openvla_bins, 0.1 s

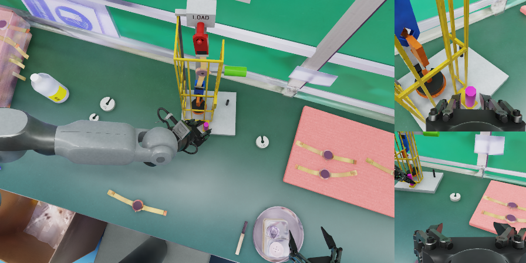R 302 275 767, -8 -66 75, 99 -10 1, 89. L 34 -18 980, 48 -23 85, 67 72 -18, 35. Camera 997, 0 -24 -97

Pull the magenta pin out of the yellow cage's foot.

128 128 128 128 128 128 255 128 128 128 128 128 128 98
